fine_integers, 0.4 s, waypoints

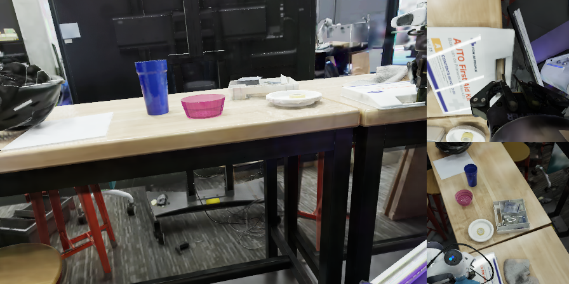R 235 -201 13, 1 0 -100, -88 48 -1, 25. Camera -78 578 173, 82 -48 -32, -53 -85 -8
23526,-20100,1253,-15948,27016,-121,2510

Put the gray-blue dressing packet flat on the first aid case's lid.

23865,-19963,4379,-15774,27143,-96,3157
